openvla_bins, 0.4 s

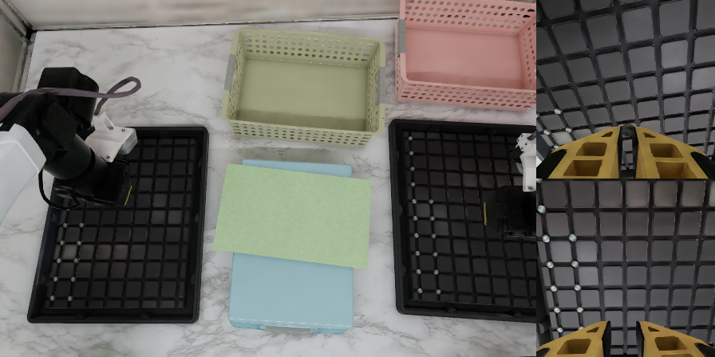R 359 57 571, 2 16 99, 100 3 -2, 18. L -254 29 618, 2 37 93, 98 17 -9, 7. Camera 694, -1 -32 -95

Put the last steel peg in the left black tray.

128 128 128 128 128 128 49 92 137 151 127 122 110 6
